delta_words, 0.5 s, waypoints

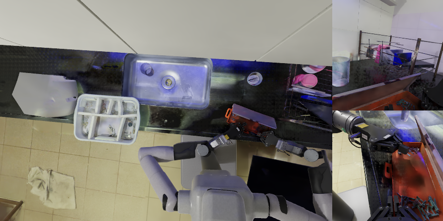R 353 1277 -159, -81 50 31, 36 0 93, 2. L 268 1236 -99, 83 6 56, 56 -14 -82, 0. Camera 1442, -12 99 -2, 99 12 0

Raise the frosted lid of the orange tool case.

R right 1 tipaway 0 close 2 L right 36 up 20 away 36 cw 2 tipleft 1
